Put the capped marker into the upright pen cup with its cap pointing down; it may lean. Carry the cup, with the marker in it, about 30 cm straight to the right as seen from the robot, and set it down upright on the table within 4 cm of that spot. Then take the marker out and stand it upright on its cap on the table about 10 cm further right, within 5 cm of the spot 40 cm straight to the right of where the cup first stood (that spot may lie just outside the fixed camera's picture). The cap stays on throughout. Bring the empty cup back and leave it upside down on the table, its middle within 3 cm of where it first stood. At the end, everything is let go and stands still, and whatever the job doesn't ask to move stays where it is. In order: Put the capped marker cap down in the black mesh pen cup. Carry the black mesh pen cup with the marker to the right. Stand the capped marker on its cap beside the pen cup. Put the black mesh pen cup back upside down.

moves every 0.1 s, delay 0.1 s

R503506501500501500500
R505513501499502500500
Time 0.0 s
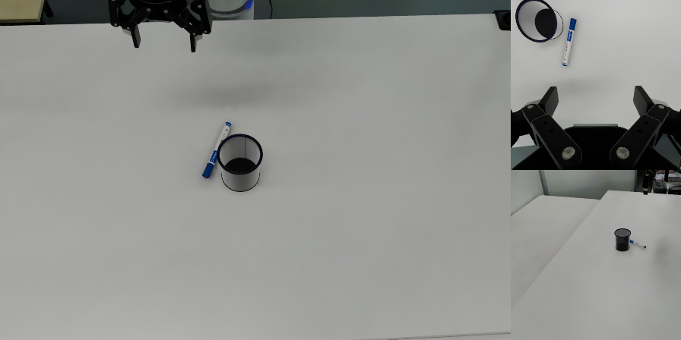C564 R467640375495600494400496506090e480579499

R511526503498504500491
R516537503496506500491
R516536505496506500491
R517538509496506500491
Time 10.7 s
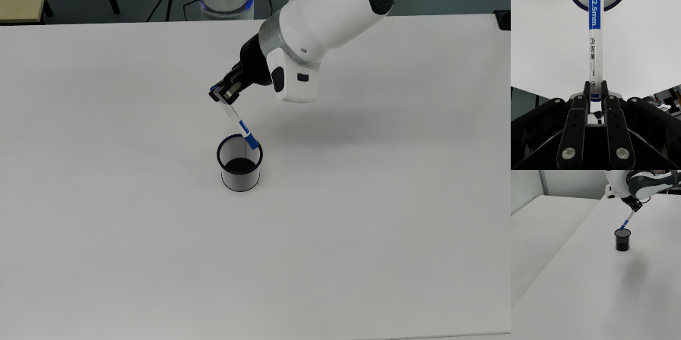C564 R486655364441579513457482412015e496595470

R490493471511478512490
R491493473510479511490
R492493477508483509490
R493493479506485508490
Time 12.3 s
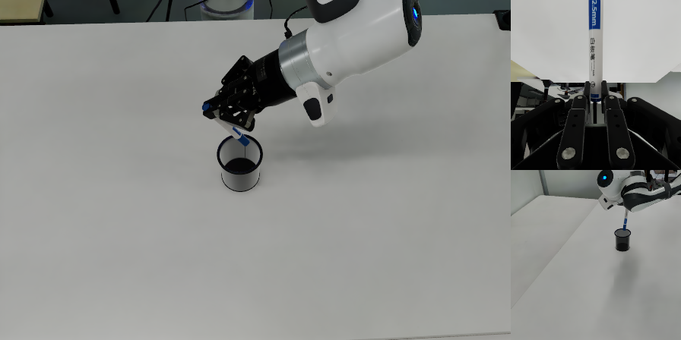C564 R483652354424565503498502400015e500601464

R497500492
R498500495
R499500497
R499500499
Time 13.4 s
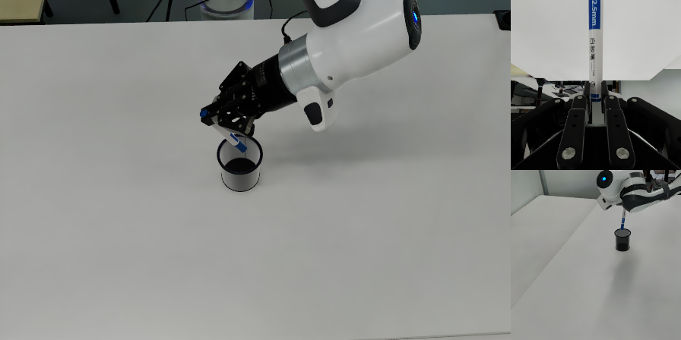C564 R483652351423564500500500400015e500602463

R506541503
R506543504
R506546506
R507547507
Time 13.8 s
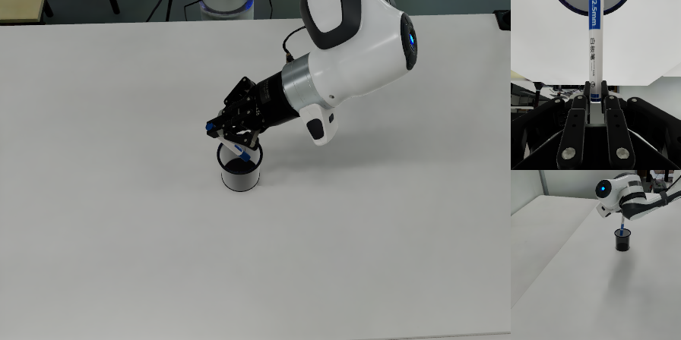C564 R485662349423564500501502400015e500604462

R506543508498502499490
R506539508498502499490
R506536508498502499490
R504527508498502499490
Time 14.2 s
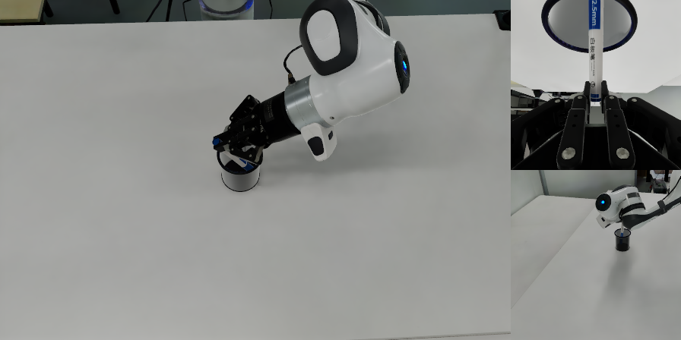C564 R487674349423564500502502400015e501606460

R503519508498503499490
R501511508498503499490
R501506508
R501504508499502499521
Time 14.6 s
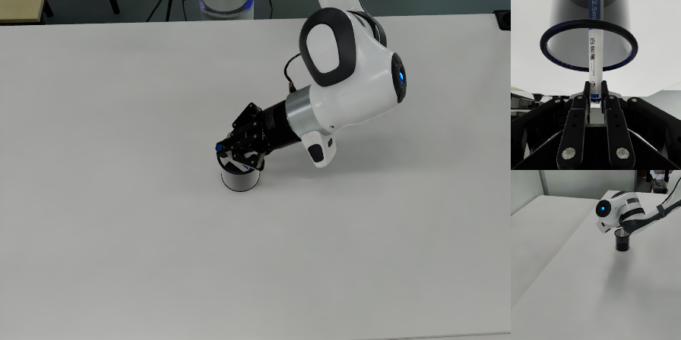C564 R487679349423564500501501400015e501607459

R501503508499502499521
R501503508499502499521
R500503507499502499513
R501502507
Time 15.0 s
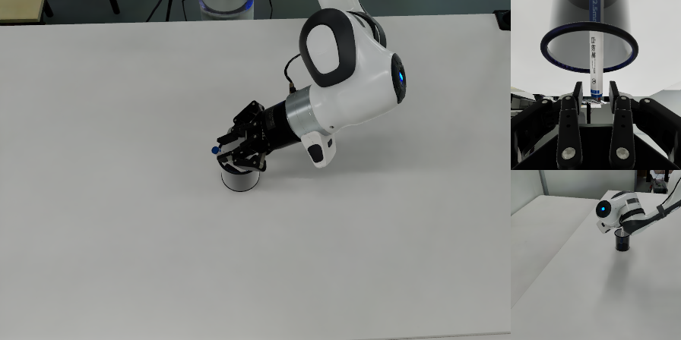C564 R487680350423564500501501400036e501607459

R501500506
R501499505
R500498503
R500498502
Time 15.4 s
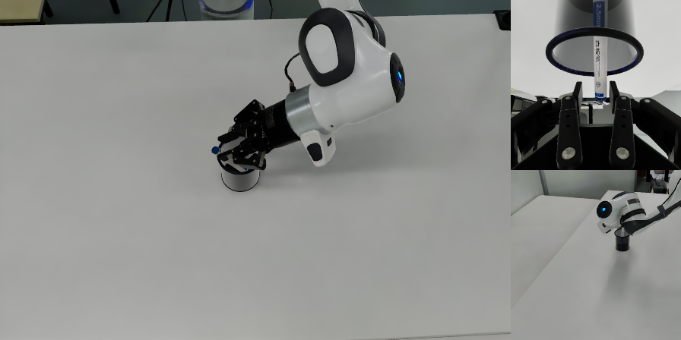C564 R488681351424564501499500400036e501606459

hold
hold
R501500499500500498500
R504500498500500495500
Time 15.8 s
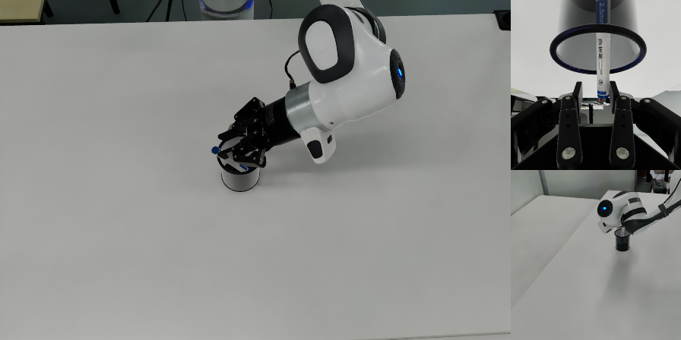C564 R488680352424565501499500400036e501605460

R509497499500500488500
R513494499500500482500
R513493501501499476500
R513493503501498474500
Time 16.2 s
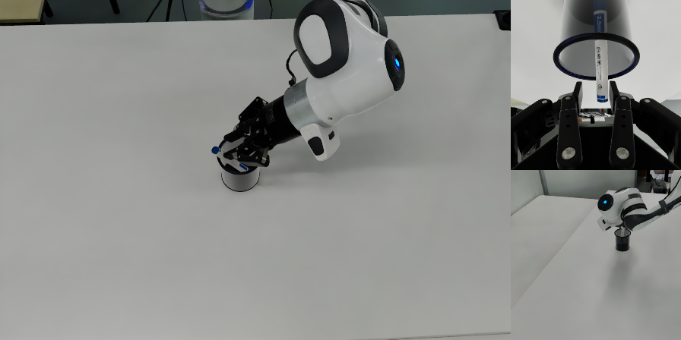C564 R491680351432574501498499400036e499603461

R510496509502498472500
R508500514502497472500
R505504518502497473500
R503505519501497476500
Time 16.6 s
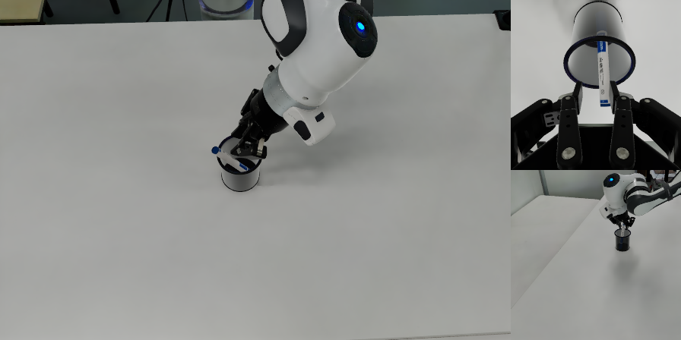C564 R495679352453588501497499400036e493598465

R502504518501496481500
R503504516501496484500
R504504514501496486500
R505504513501496487500
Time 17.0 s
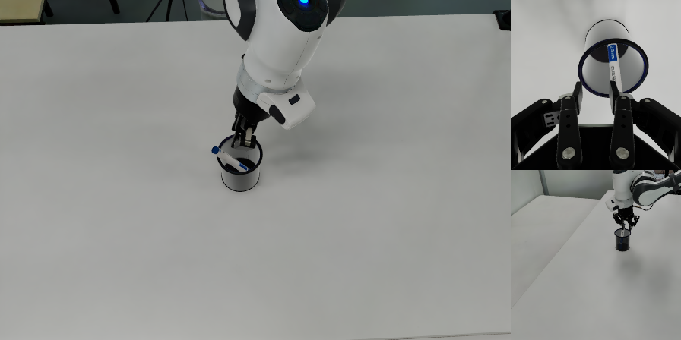C564 R495681357476597500496499400036e487592472

R503503511501496488500
R503502509500496489500
R502501508500496489500
R502500505500495492500
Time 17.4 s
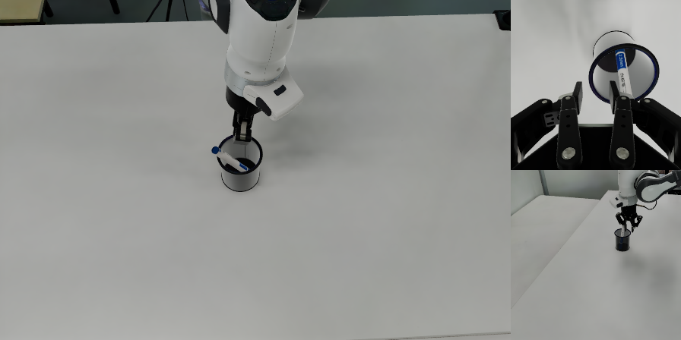C564 R496682360488599500495500400036e484589476

R501500503500495496500
R502499501500495498500
R503500500500496499500
R503500499500496499500
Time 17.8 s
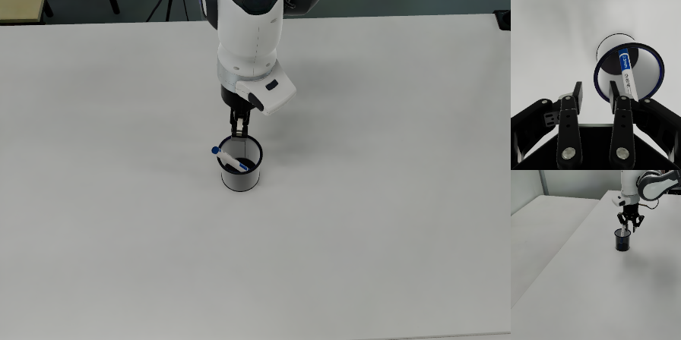C564 R496682362492600500496500400036e483588478

R502499498500496499500
R501499498500496499500
R500499498
hold
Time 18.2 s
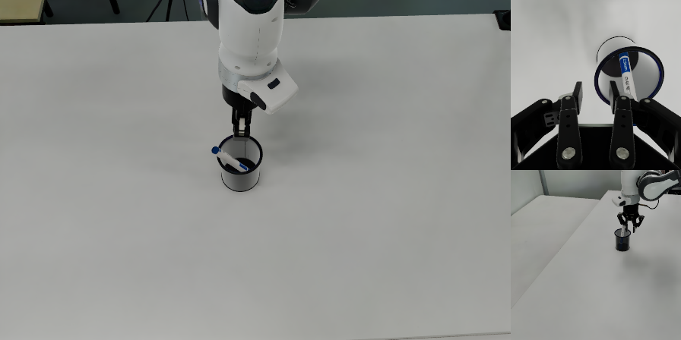C564 R497682362493600500499500400036e483588478

hold
hold
hold
hold
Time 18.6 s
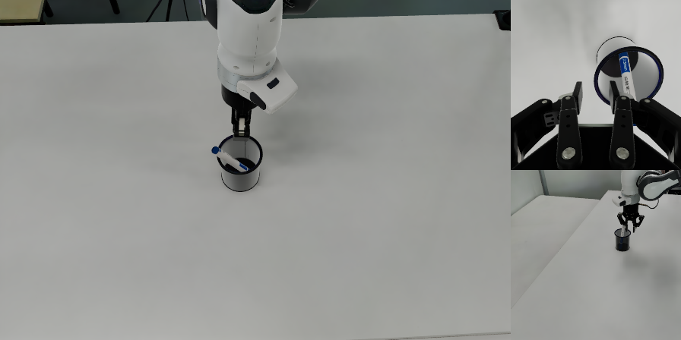C564 R497682362493600500500500400036e483588478

R501504499
R500508498
R500519498
R500529498
R500531499
R499528499
R498519499
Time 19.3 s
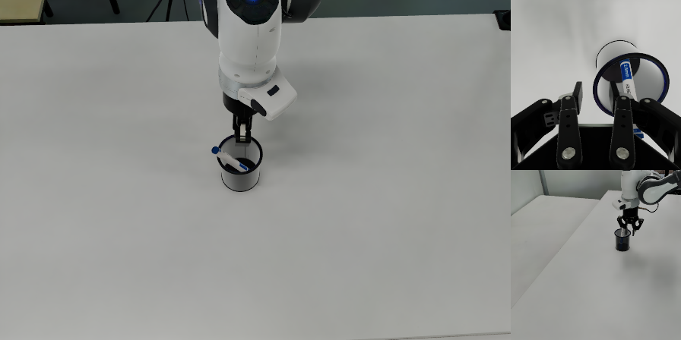C564 R497687362494600499500499400036e483589477

R498511499
R498506499500501501464
R498504499500501501464
R498504499500501501464
